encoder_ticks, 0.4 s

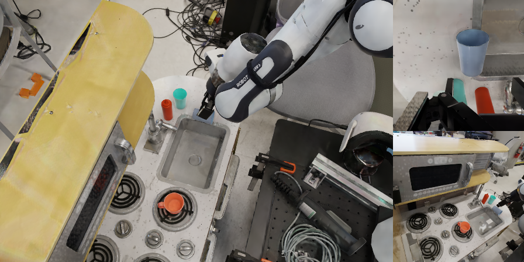R joints -43 51 15 -114 -1 181 -35, 579 -273 158, 32 3 -95, -3 100 2, 74. Camera 397 305 1090, 16 -46 -88, -94 -34 0
1553,2633,2222,750,2034,4106,1646,74

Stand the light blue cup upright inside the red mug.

1468,2658,2273,707,2000,4205,1600,74
